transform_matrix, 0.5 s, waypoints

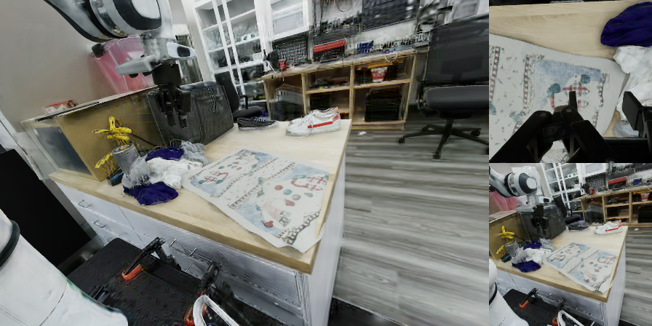R 453 131 245, -14 8 -99, 9 99 6, 50. Camera 55 -361 381, 72 51 -47, 47 -86 -21
matrix: -0.987 0.090 -0.136 0.453 0.081 0.994 0.076 0.131 0.142 0.064 -0.988 0.245; gripper: 0.050

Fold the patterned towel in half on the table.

matrix: -0.952 0.305 -0.006 0.608 0.305 0.952 0.004 0.202 0.007 0.002 -1.000 0.081; gripper: 0.030
